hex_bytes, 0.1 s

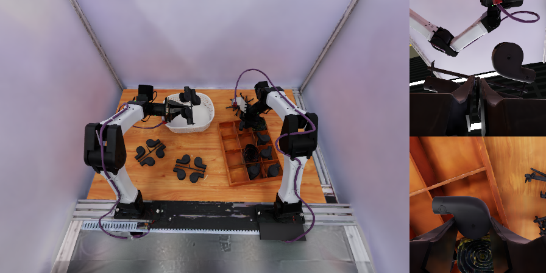R 203 783 541, -50 86 8, 18 1 98, 40. L -92 595 491, 99 15 2, 3 -29 96, 4. Camera 853, -2 86 51, 100 2 0

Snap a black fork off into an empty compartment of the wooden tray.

7CC81A8677F97FE7FAFFF800800800800800800FFF
